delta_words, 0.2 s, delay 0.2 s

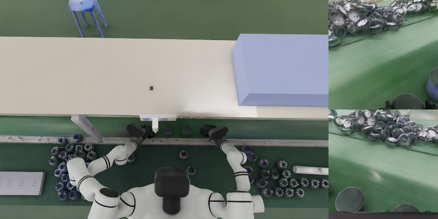R 277 1294 379, -28 70 66, 92 0 39, 65. L -79 1296 371, 36 71 61, 86 0 -51, 64. Camera 1360, 1 93 36, 100 -1 0

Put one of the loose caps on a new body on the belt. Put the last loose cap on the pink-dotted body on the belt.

R up 9 near 1 tipaway 0 open 1 L up 9 near 1 tipaway 0 open 1
